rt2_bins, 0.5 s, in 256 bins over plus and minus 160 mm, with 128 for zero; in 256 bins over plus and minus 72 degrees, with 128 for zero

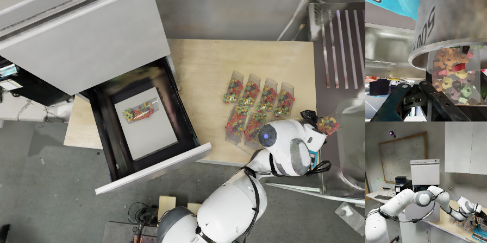R 626 -663 125, 22 -79 -57, 97 24 3, 61. Camera 438 -208 952, 24 12 -96, 3 -99 -11

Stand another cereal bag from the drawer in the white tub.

0 128 127 128 128 128 128 0
